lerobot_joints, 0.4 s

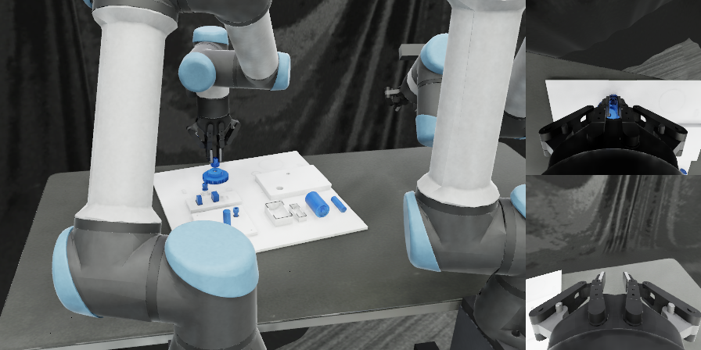R joints -199 -86 143 -197 -86 -4, 520 -266 190, 75 -18 -64, -22 -97 1, 34. L joints -199 -59 97 -128 -90 -28, 634 166 53, 0 0 -100, 14 -99 0, 14. Camera -603 313 661, 86 -19 -47, -21 -98 0
{"right_j1.pos": -198.6, "right_j2.pos": -86.1, "right_j3.pos": 142.9, "right_j4.pos": -197.2, "right_j5.pos": -85.7, "right_j6.pos": -4.0, "right_grip.pos": 40, "left_j1.pos": -199.4, "left_j2.pos": -59.3, "left_j3.pos": 97.3, "left_j4.pos": -127.9, "left_j5.pos": -89.9, "left_j6.pos": -27.8, "left_grip.pos": 16}

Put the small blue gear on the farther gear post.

{"right_j1.pos": -198.6, "right_j2.pos": -86.1, "right_j3.pos": 142.9, "right_j4.pos": -197.2, "right_j5.pos": -85.7, "right_j6.pos": -4.0, "right_grip.pos": 40, "left_j1.pos": -199.5, "left_j2.pos": -58.7, "left_j3.pos": 97.6, "left_j4.pos": -128.8, "left_j5.pos": -89.9, "left_j6.pos": -27.8, "left_grip.pos": 0}
